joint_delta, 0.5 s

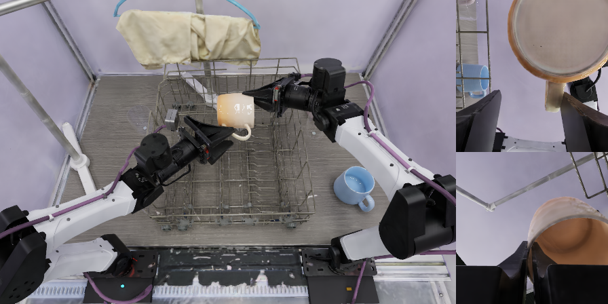R joints 15 84 67 -1 -47 100, 350 -54 336, 42 88 -21, -45 0 -89, 5. L joints -42 69 33 34 6 -88, 265 2 275, 67 -74 -4, 0 -6 100, 60. Camera -111 -6 856, 50 1 -87, -1 -100 -1

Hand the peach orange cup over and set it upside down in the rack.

R500498498498501498495 L466557556533433495499
